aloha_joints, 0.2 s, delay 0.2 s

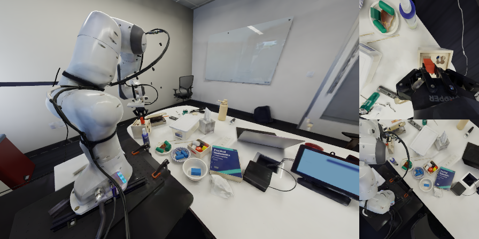R joints 22 34 26 -119 -27 146 24, 375 435 193, -1 -3 -100, -68 74 -1, 29. Camera -24 -436 631, 64 62 -45, 69 -73 -2
[0.382, 0.585, 0.460, -2.081, -0.479, 2.540, 0.427, 0.33]

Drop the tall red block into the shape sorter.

[0.394, 0.586, 0.442, -2.106, -0.499, 2.584, 0.448, 0.00]
